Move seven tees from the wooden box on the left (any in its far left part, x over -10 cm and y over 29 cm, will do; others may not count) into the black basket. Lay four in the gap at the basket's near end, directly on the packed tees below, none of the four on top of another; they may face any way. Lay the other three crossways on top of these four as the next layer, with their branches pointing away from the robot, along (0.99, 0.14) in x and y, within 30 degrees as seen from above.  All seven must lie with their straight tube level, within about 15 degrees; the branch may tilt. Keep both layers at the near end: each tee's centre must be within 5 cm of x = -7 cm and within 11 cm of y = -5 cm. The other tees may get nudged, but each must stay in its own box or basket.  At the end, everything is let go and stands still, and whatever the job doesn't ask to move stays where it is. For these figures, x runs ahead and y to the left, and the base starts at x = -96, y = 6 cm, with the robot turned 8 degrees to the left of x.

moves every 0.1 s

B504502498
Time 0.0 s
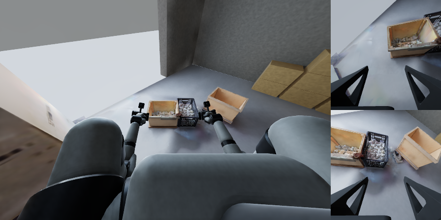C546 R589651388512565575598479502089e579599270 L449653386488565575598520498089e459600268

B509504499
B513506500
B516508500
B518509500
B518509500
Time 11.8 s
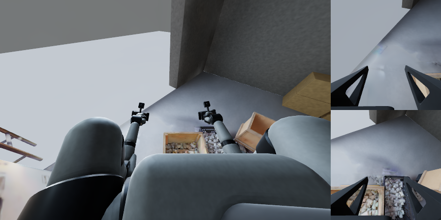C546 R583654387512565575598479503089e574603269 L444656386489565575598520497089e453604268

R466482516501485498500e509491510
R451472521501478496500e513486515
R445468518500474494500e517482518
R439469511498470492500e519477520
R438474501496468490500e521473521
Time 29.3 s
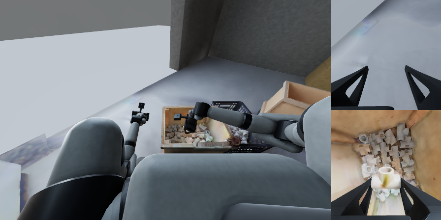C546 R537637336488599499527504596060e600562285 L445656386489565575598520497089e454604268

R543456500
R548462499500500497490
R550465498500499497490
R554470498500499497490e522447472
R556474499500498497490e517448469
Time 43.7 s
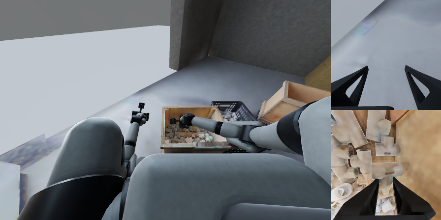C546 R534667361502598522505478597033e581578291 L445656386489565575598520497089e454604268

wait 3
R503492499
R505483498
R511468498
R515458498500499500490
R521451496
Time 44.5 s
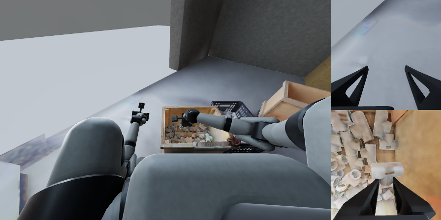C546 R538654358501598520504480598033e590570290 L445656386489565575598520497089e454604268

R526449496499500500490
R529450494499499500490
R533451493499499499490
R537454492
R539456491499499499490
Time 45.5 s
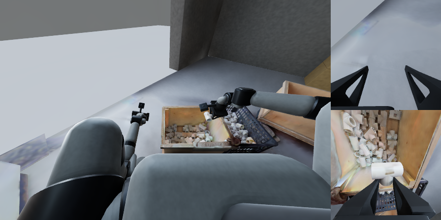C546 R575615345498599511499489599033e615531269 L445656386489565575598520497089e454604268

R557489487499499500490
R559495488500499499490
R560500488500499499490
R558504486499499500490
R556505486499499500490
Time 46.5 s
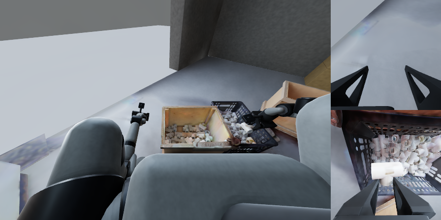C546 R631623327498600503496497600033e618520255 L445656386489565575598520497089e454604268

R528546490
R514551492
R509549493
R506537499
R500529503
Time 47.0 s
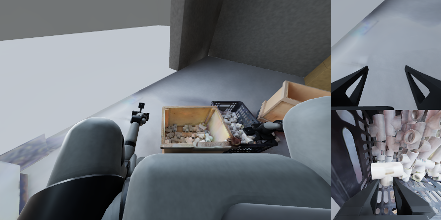C546 R640645322499600501496498600033e619533260 L445656386489565575598520497089e454604268

R496516506
R496505507
R498499506
R499499506
R500499506
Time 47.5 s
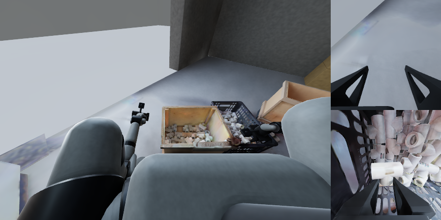C546 R638648322497600502496498600033e619536261 L445656386489565575598520497089e454604268

R500499506
R499499504
R499500502
hold
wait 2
R501505503500498500490
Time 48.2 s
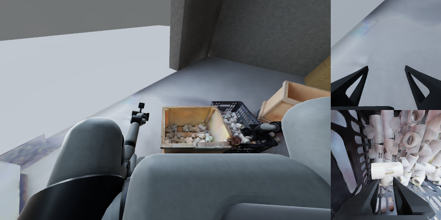C546 R638647324498600503494496600033e619536261 L445656386489565575598520497089e454604268

R501508506
R501509504
R497511498
R499514496
R500516497
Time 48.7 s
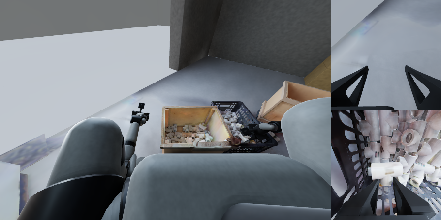C546 R639650326498600504493496600032e619539262 L445656386489565575598520497089e454604268

R499516497
R497515498
R499512499
R499512499
R499512498
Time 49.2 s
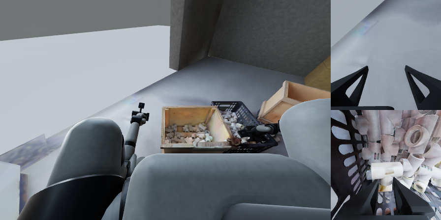C546 R639655326498600504493496600032e619544264 L445656386489565575598520497089e454604268

R498512498
R499508498
R499504499
R500503500500500500514
R500503499500500500514
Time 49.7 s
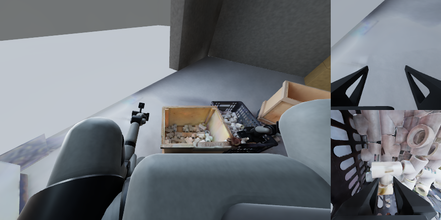C546 R639657325498600504493496600039e618545264 L445656386489565575598520497089e454604268

R500503499500500500511
R500503498
R499503498
R500502499
R500502499
R500502499
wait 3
R501494500
R503487499
R502477499499500500515
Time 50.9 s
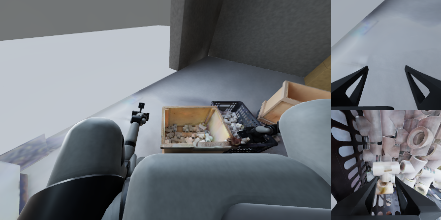C546 R639655325497600504493496600048e619543263 L445656386489565575598520497089e454604268

R502468500499500500515
R495457504499502500508
R489451506499504499500
R485446510499505498500
R484445511499505498500
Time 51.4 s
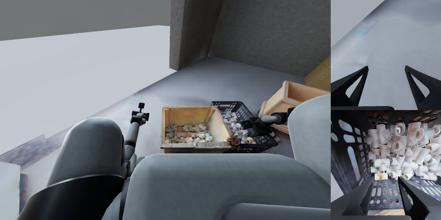C546 R634635328498600503496497600059e619528259 L445656386489565575598520497089e454604268

R474452510499504499500
R466460509498504499500
R455471509498504500500
R450477509498504500500
R445484508498503500500
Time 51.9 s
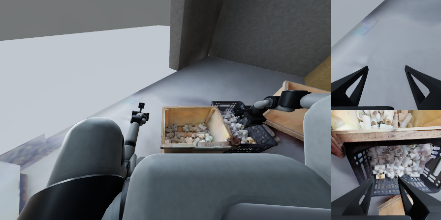C546 R614616334501600503505497600059e617519256 L445656386489565575598520497089e454604268

R442489508
R441494507498501501500
R442496507498502501500
R441498507
R439500506499500501500
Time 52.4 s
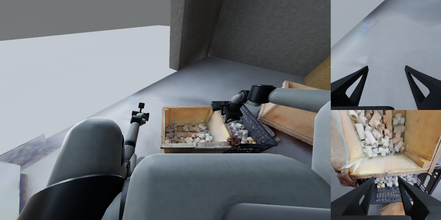C546 R586613339501600502510498600059e616526265 L445656386489565575598520497089e454604268

R439504506498501501500
R440507507
R440512506499500501500
R441515506
R446523506498501500500
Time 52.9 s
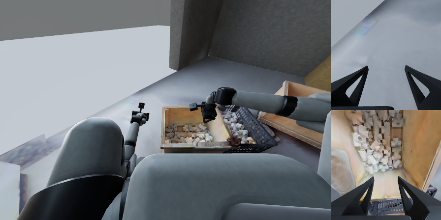C546 R558619344501600502512498599059e608541281 L445656386489565575598520497089e454604268

R448527506
R453536504
R459542503
R469551501
R474553501
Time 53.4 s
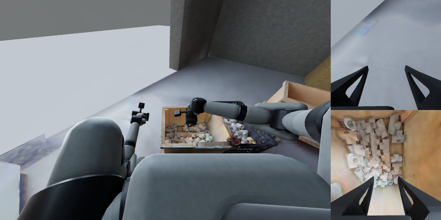C546 R540636347501600501512499599059e595557293 L445656386489565575598520497089e454604268

R476554501
R476555500
R476550499
R478545500
R482533501
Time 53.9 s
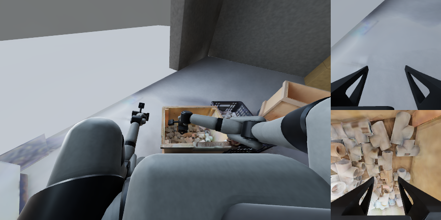C546 R530664348502600500512500599059e581574294 L445656386489565575598520497089e454604268

R486524500
R492512500
R497504501
R499500502
R500499503
R500500502
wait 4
R499504503
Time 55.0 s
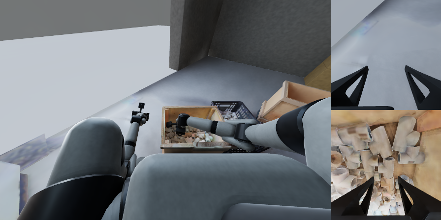C546 R527669348501600500512500599059e576578293 L445656386489565575598520497089e454604268

R497508504
R497512502
R497516499
R499518497
R499517497
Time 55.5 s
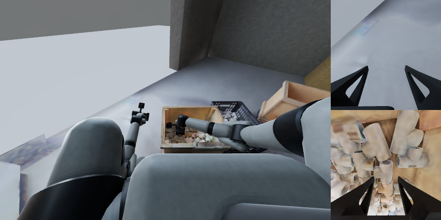C546 R527674349502600500512500599059e573580293 L445656386489565575598520497089e454604268

R498513498
R497512498
R498511499
R499511498
R499507498
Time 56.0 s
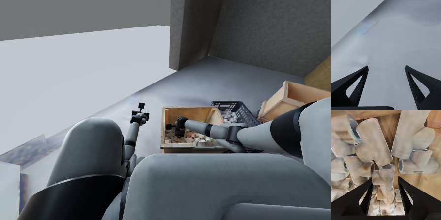C546 R527679349501600500512500599059e570582293 L445656386489565575598520497089e454604268

R499503498
hold
hold
R499502499500501500475
R499502499500501500475
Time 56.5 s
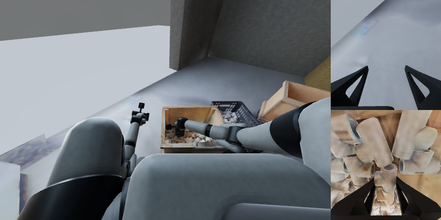C546 R527679349501600500512500599047e570583293 L445656386489565575598520497089e454604268

R499501499500500500487
R500501500500500500489
R501502499500500500489
R501501499500500500489
R501498498
R501495497
R503487498
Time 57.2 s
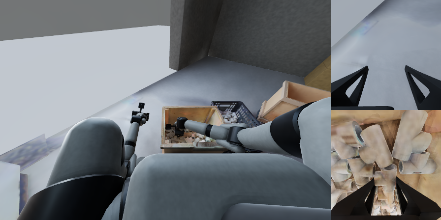C546 R526678349500600501512499599046e572582293 L445656386489565575598520497089e454604268

R504481498
R505474501
R507472500
R507484498
R506496498
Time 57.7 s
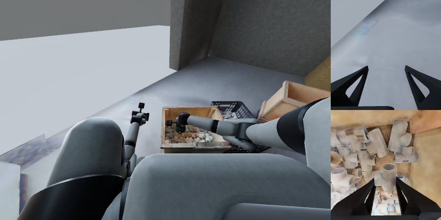C546 R527666350500600503512497599046e577577294 L445656386489565575598520497089e454604268

R503502496
R502503495
R501503495
R501503495
R501502497
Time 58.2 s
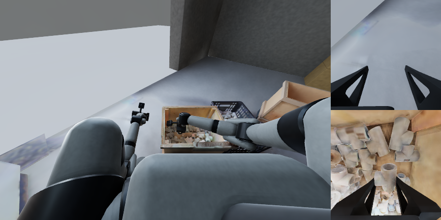C546 R528667349501600502512498599046e578577294 L445656386489565575598520497089e454604268

R500502498
hold
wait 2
R503492499499501500490
R506483499
R513468501501503500490
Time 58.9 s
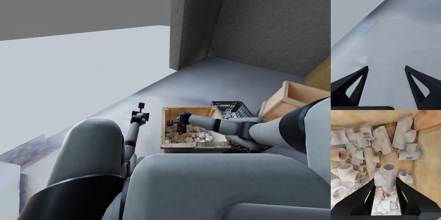C546 R529662347500600499513501599046e581574293 L445656386489565575598520497089e454604268

R519457502502504499490
R525451500501505499490
R528449499501506499490
R533450499501508499490
R535451500501509499490
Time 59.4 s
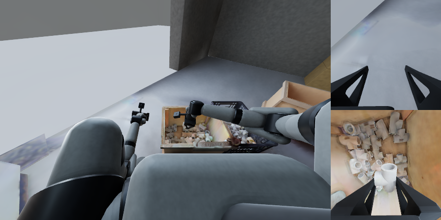C546 R540638344500600499524501597046e594560291 L445656386489565575598520497089e454604268

R539453499501511499490
R541455498501512499490
R547462496501514498490
R551467495501516498490
R554475492500518498490
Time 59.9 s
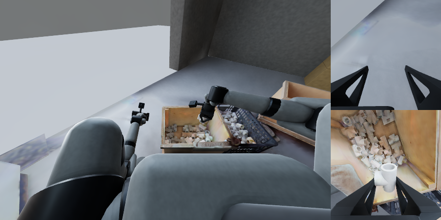C546 R562617342501600500547499588046e608547283 L445656386489565575598520497089e454604268

R556482490499519499490
R556492488498519499490
R557498488499520498490
R554504487499520498490
R553508486499519498490e513499478
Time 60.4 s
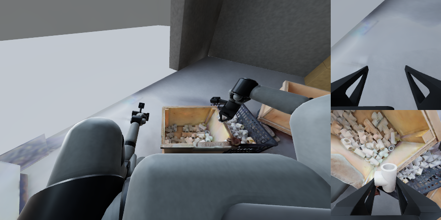C546 R588612337501600498574501567046e617544270 L445656386489565575598520497089e454604268

R553510488499519498490
R554512489499520497490
R548517486498520497490
R545519486499520497490
R538524486499520498490
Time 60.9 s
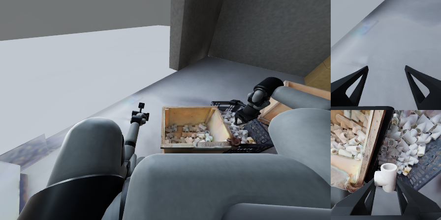C546 R611617332501600497593500537046e620548262 L445656386489565575598520497089e454604268

R534530484498520498490
R521543481498520498490
R511550484500520498490
R502555483499517500490
R500554485499515500490
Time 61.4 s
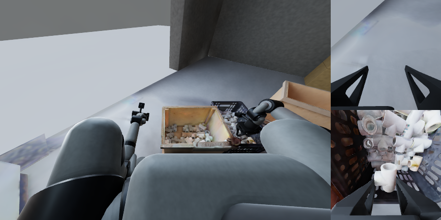C546 R619639323502600493600498505046e617567257 L445656386489565575598520497089e454604268

R500540493500509499490e486532494
R500529499501504499490
R504513503
R504503504
R505499504
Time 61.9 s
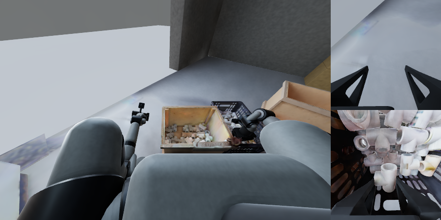C546 R618649321501600493600499500046e614574256 L445656386489565575598520497089e454604268

R504499504
R504500502
R504500502
R503500502
R502501501
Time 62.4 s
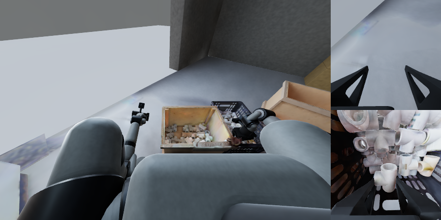C546 R618649321501600493600499500046e614574256 L445656386489565575598520497089e454604268

hold
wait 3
R504504501
R507507502
R504507501
R500506500
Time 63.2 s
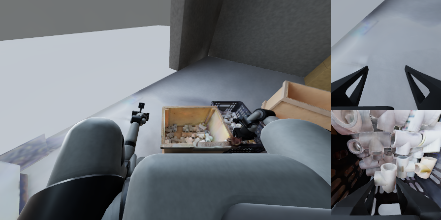C546 R621651322503600494600497499046e614572257 L445656386489565575598520497089e454604268

R498509500e503492505
R498514499e502492506
R500511498
R500507502
R498509501
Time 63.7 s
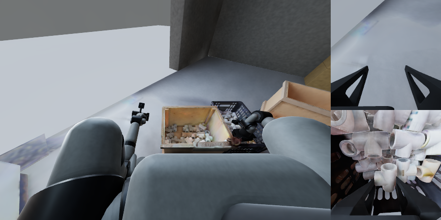C546 R622655323504600494600496499046e615570259 L445656386489565575598520497089e454604268

R497511499
R495511498
R496509500e500497505
R496506500e501496504
R497502500
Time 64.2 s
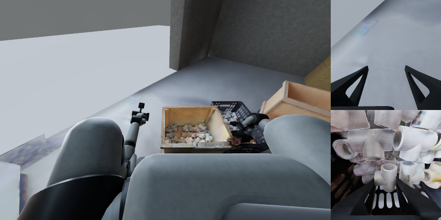C546 R621659322503600494600497500046e614570261 L445656386489565575598520497089e454604268

R499500500500500501515
R499501499500500501515
R499501499500500501511
R497501499
R498501500
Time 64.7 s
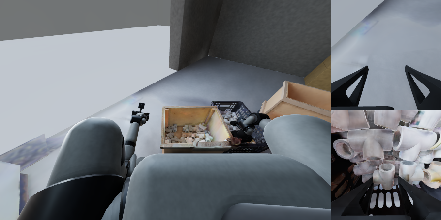C546 R621659322503600494600497499059e615569261 L445656386489565575598520497089e454604268

hold
hold
R499502499
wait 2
R501493501
R502485501
R503474501499500499487
R503467500499500498487
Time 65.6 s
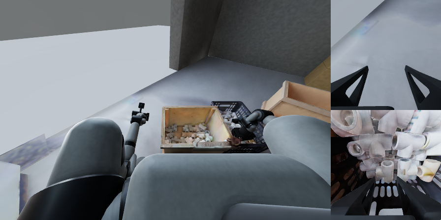C546 R620653323501600494600499499053e616567260 L445656386489565575598520497089e454604268

R501456501499498499493e513461501
R501449500499496499500e515445504
R503440506500495497500
R500437511501493497500
R481451510500487500500
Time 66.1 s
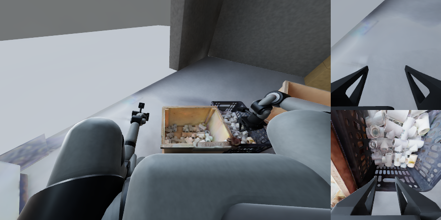C546 R617624326501600493600499509045e621544262 L445656386489565575598520497089e454604268

R466462511499483501500
R453476515499481503500e493501517
R453483517500480502500e491502521
R451487519500479504500
R450490520500479504500
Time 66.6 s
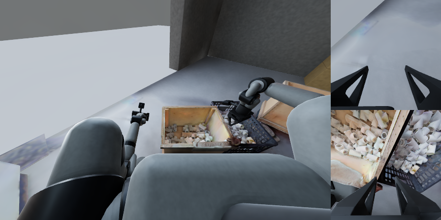C546 R596615331500599489591505541045e617541270 L445656386489565575598520497089e454604268

R449492519500480503500
R450492521502480503500
R452497520501480503500
R451502517500479503500
R451507518500479503500e473484529
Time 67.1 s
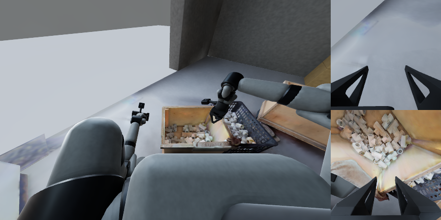C546 R572616338498599487570511571045e607537284 L445656386489565575598520497089e454604268

R454507520501480503500e471485528
R456513520501480502500
R456520518500479503500
R458533514499479503500
R462541512499480502500
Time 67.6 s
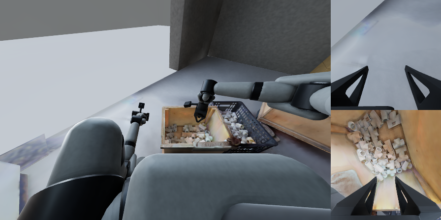C546 R552626347499599486540513591045e593537296 L445656386489565575598520497089e454604268

R468549510499482502500
R472556507498484503500
R477560504497485502500
R478560503498485502500
R477555503498487502500
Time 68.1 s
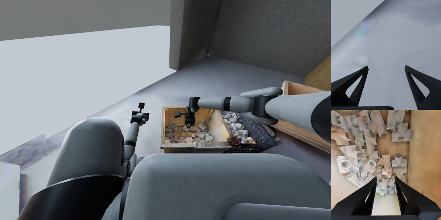C546 R541651352499599485515515598045e581550302 L445656386489565575598520497089e454604268

R478552502498489502500
R481540500499494501500
R483529497
R489515499
R495505502
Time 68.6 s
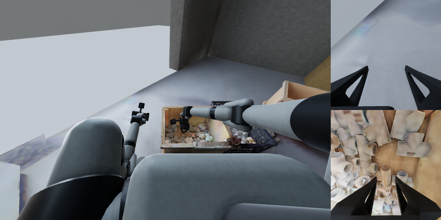C546 R534669351500598482506518598045e569562304 L445656386489565575598520497089e454604268

R499501502
R500501502
R500501502
R500501502
R500501502
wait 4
R498504500
R497508499
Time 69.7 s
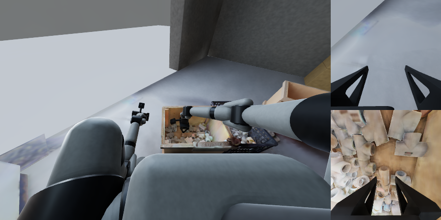C546 R534669353500599483506517598045e569563304 L445656386489565575598520497089e454604268

R497513497
R497518494
R498518494
R497515495
R497513496
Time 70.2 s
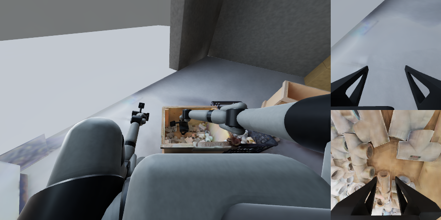C546 R534676351500599483506517598045e566566303 L445656386489565575598520497089e454604268

R497512497
R498511497
R498511497
R498507497
R498503497
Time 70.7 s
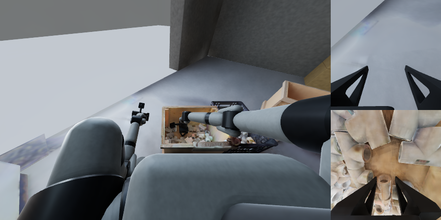C546 R534680351500599483506517598045e563569303 L445656386489565575598520497089e454604268

R498502499
R498502499
R498501499499499501475
R499501498499499501475
R500501499499500500488
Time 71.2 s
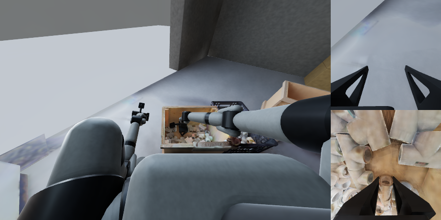C546 R533680351500599483505517598033e563569303 L445656386489565575598520497089e454604268

R500501499500500500489
R501501499500500500489
R500501499
R502499498
R504496496
